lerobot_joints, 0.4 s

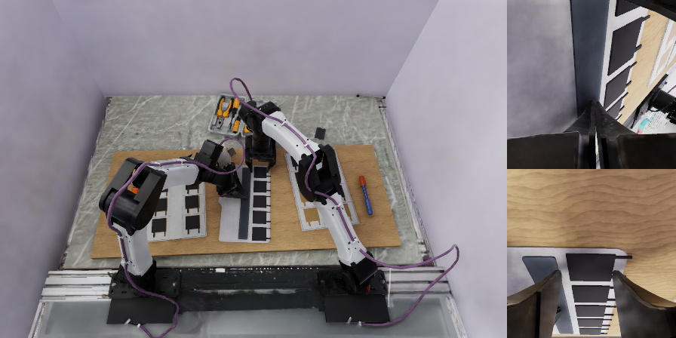R joints 33 145 134 -78 0 34, 380 -38 39, 2 1 -100, -3 -100 -1, 51. L joints -28 109 58 -9 36 -43, 280 16 33, 8 -72 -69, 4 -69 72, 0. Camera -164 10 964, 50 -2 -86, -1 -100 2
{"right_j1.pos": 33.0, "right_j2.pos": 145.2, "right_j3.pos": 134.0, "right_j4.pos": -78.0, "right_j5.pos": -0.2, "right_j6.pos": 34.3, "right_grip.pos": 58, "left_j1.pos": -28.3, "left_j2.pos": 109.2, "left_j3.pos": 57.9, "left_j4.pos": -8.7, "left_j5.pos": 35.9, "left_j6.pos": -42.9, "left_grip.pos": 0}

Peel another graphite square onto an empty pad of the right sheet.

{"right_j1.pos": 32.8, "right_j2.pos": 147.2, "right_j3.pos": 135.0, "right_j4.pos": -78.8, "right_j5.pos": -0.2, "right_j6.pos": 34.3, "right_grip.pos": 59, "left_j1.pos": -28.3, "left_j2.pos": 109.7, "left_j3.pos": 57.9, "left_j4.pos": -10.3, "left_j5.pos": 34.5, "left_j6.pos": -43.2, "left_grip.pos": 0}
